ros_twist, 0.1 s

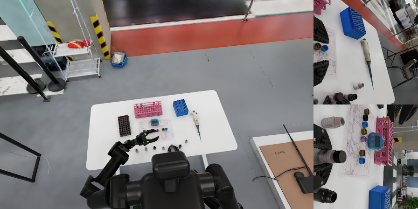R 352 -79 14, 93 19 -31, 21 -98 0, 23. L 426 26 130, 39 -83 -41, -90 -25 -36, 33. Camera -100 46 1366, 54 -3 -84, -10 -99 -3

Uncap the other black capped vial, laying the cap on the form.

right_twist: {linear: {x: 0.000, y: -0.007, z: 0.000}, angular: {x: 0.00, y: 0.00, z: 0.00}}
right_gripper: {position: 0.007}
left_twist: {linear: {x: -0.117, y: 0.071, z: 0.086}, angular: {x: 0.06, y: -0.45, z: -0.26}}
left_gripper: {position: 0.033}
